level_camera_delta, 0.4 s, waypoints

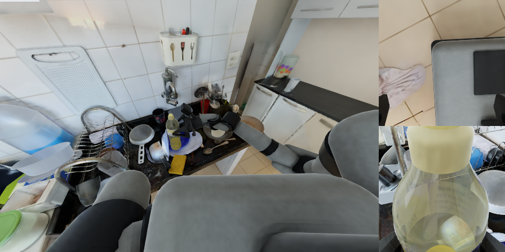R -82 373 345, -95 30 -7, -6 2 100, 58. L -148 895 121, 2 95 32, 100 0 -5, 89. Base. Camera 609, -3 72 70, 100 4 0

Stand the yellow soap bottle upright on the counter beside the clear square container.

R376539415502465499487 L500500500 B500500500
